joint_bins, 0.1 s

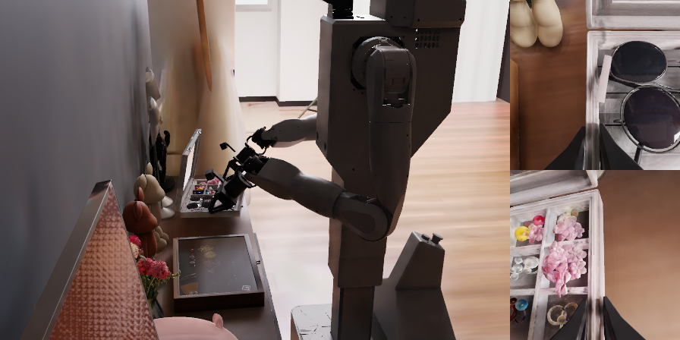R joints 29 -37 -2 118 -66 -32 -25, 433 -339 84, 70 10 -71, -15 -95 -28, 14. L joints 0 13 -40 -107 43 45 -50, 495 -29 93, 69 -11 -72, -16 -99 -1, 11. Camera 541 1799 900, -10 -93 -34, -99 10 0

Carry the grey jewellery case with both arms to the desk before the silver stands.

130 126 124 126 127 128 132 0 129 124 126 131 127 128 127 0
